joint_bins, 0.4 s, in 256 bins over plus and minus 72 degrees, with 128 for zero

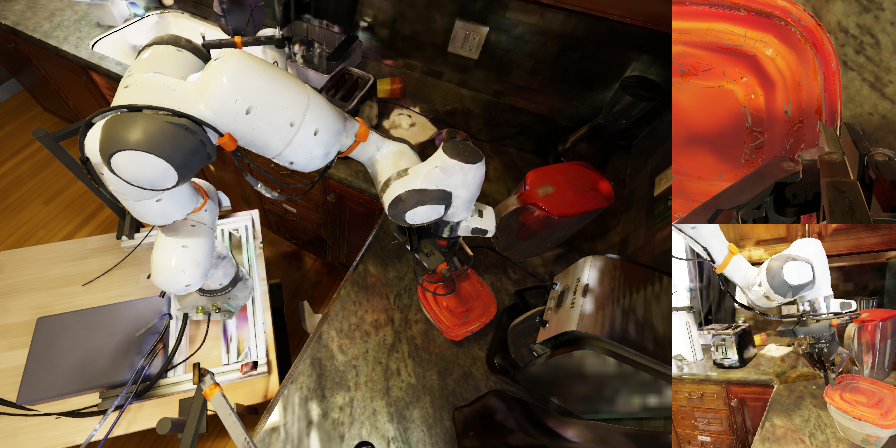R joints -9 0 -2 -129 -15 135 -20, 531 -133 328, 5 -19 -98, -31 93 -20, 9. Camera 229 -403 1067, 11 51 -85, 98 -21 0

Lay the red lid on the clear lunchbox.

128 130 128 127 128 130 129 0
